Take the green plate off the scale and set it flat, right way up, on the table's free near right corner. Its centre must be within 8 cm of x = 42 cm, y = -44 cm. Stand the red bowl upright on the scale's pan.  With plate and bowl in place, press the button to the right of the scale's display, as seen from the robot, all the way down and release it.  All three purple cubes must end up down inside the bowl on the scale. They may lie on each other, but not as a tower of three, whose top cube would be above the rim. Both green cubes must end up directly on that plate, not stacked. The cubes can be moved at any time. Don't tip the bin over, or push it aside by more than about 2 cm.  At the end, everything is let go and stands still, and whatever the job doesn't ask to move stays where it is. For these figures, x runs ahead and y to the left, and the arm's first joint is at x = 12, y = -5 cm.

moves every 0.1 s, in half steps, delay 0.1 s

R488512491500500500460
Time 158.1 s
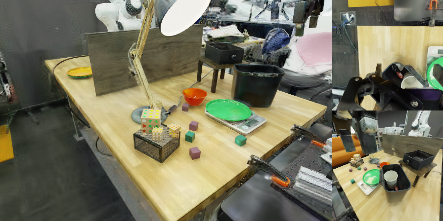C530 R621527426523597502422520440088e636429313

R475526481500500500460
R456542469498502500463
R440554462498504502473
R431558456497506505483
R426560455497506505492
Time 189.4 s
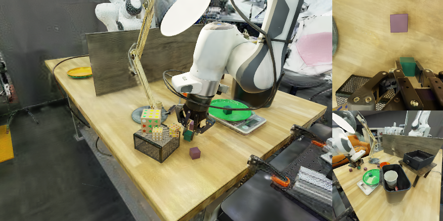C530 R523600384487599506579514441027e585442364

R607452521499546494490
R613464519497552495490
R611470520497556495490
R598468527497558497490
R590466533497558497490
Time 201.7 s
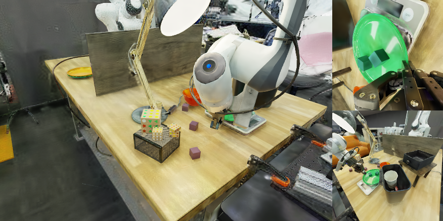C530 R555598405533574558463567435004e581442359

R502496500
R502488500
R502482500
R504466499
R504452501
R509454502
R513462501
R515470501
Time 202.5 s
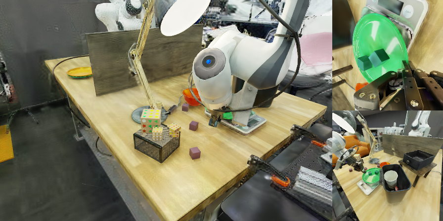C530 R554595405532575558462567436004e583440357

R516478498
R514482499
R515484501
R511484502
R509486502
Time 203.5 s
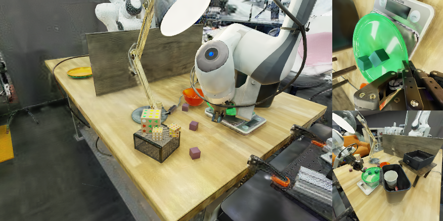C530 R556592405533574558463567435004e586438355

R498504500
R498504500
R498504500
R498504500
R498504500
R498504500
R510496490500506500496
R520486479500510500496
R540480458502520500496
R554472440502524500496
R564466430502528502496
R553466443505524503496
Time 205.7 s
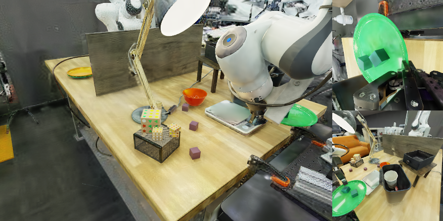C530 R591584383561574530436568464004e602429345

R587472523505544505496
R575476522505538505496
R576476528505540505496
R579476531503542505496
R568478530503536503496
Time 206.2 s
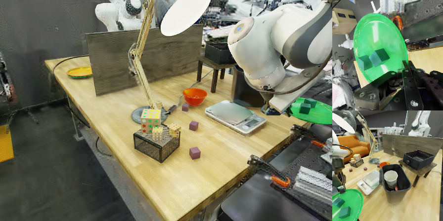C530 R605580388566574514428568483004e609427344

R572478535503538503496
R574478538503540503496
R561480535501534504496
R564478545500536502496
R567478550500540502496
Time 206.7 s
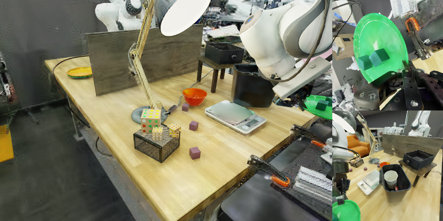C530 R619578393567574498426567501004e614427346

R556480547502536502496
R561482552500538502496
R566484555500540500496
R557486551500534500496
R562490558500538498496
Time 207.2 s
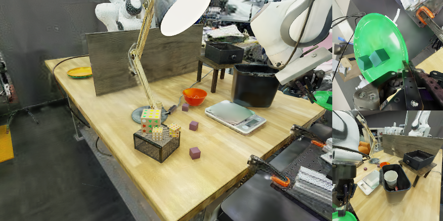C530 R631574400563575483427566520004e618427349

R565492561500540498496
R558494556498536498496
R564496563498538498496
R567496567497540497496
R562498564497534497496
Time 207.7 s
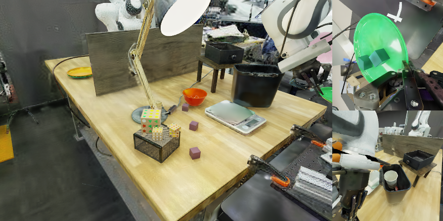C530 R641572408556576468434565538004e618429355

R564498572497536497496
R564500576497538497496
R560500573497536497496
R561502580497536497496
R561504587497538495496
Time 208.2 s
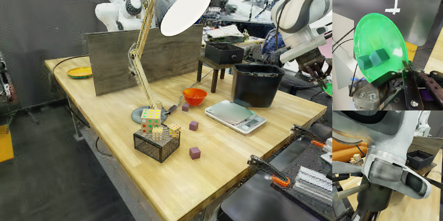C530 R651571419546577455444564552004e618433366

R556506586497536495496
R550510595497536495496
R546514600495536495496
R540516602495536495496
R526524607495536495496
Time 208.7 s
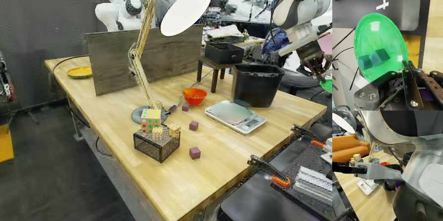C530 R657571433534577445458564564004e617441380

R515530611495536495496
R505534614495536495496
R506530589497526495496
R499536586497524495496
R491540584498526492496
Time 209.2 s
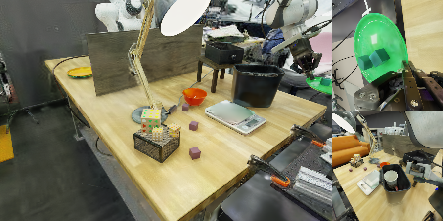C530 R656575448522576439469565570004e617454394

R484544592498530492496
R490540580498526492496
R494552579498518492496
R495564577498512492496
R492572580498510492496
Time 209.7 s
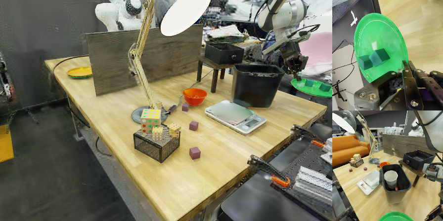C530 R651581460515576437476565572004e618468404

R495564567498508490496
R502568553498506490496
R507568541500506492496
R510564533500506492496
R510556526501508494496
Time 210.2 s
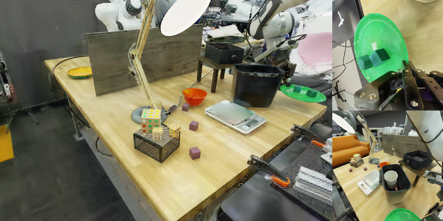C530 R649593468515575436477566572004e618481410

R512548524501508494496
R511540520501508494496
R510530518500508492496
R509526514500508492496
R509526512501506494496
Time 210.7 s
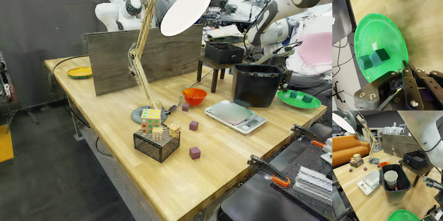C530 R648599470515575435477566571004e619489412

R510526510503506493496
R512528509503506493496
R512524509503508493496
R513520511503508493496
R513516511503508493496
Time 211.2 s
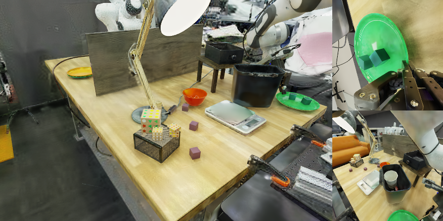C530 R648602470515575435477567571004e619491412

R513514511503506493496
R512512509503506493496
R512510509503506493496
R512508508503506493496
R510506506501504496514
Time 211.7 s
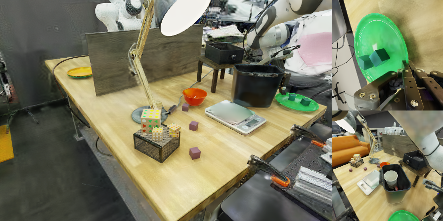C530 R649603471515575436480566572004e620493413

R507504503500502498512
R502500502500500498512
hold
hold
hold
